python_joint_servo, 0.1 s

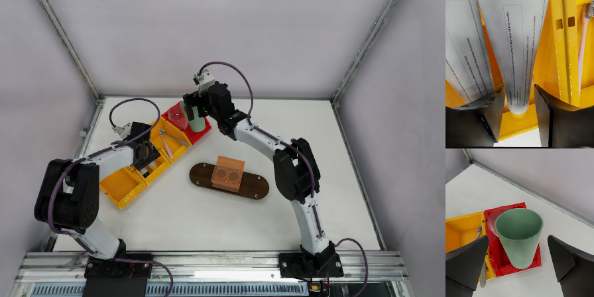R joints 36 129 106 7 -1 2, 535 81 194, 77 58 -26, 59 -80 -4, 90. L joints -10 98 55 -17 -17 -45, 378 268 38, 53 20 -83, 59 -78 19, 40. Camera -115 3 862, 55 -3 -83, -1 -100 3
right.servo_j([0.622, 2.244, 1.857, 0.117, -0.026, 0.033])
right.gripper.move(0.090)
left.servo_j([-0.168, 1.711, 0.954, -0.292, -0.291, -0.792])
left.gripper.move(0.040)

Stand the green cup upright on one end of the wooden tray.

right.servo_j([0.620, 2.367, 1.998, -0.056, -0.046, -0.015])
right.gripper.move(0.091)
